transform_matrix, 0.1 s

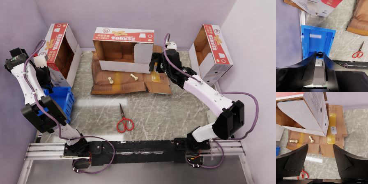R 384 -117 259, 87 17 -45, 9 -98 -20, 83. L 285 465 216, 36 -1 -93, 11 -99 6, 23. Camera -191 45 943, 50 -6 -86, -5 -100 4
right matrix: 0.476 0.091 0.875 0.384 -0.132 -0.976 0.174 -0.117 0.870 -0.198 -0.452 0.259; gripper: 0.083
left matrix: 0.927 0.111 0.359 0.285 0.124 -0.992 -0.012 0.465 0.355 0.056 -0.933 0.216; gripper: 0.023

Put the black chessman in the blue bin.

right matrix: 0.475 0.091 0.875 0.384 -0.132 -0.976 0.174 -0.117 0.870 -0.198 -0.452 0.259
left matrix: 0.940 0.007 0.341 0.265 0.003 -1.000 0.013 0.473 0.341 -0.012 -0.940 0.209; gripper: 0.000
